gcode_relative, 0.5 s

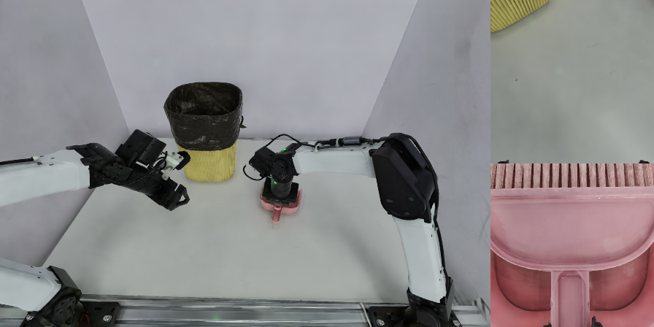R 339 -111 55, 33 -9 -94, -25 -97 1, 21. L 271 200 158, 45 -33 -83, -59 -81 0, 79. Camera -172 11 655, 76 -1 -65, 1 -100 2

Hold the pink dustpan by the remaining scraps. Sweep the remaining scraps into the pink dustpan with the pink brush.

T1 G91 G1 X-0.7 Y0.1 Z0.0 A-0.1 B0.0 C0.0 S46.4
T2 G91 G1 X-0.5 Y0.3 Z0.4 A-0.2 B0.0 C-0.1 S80.2
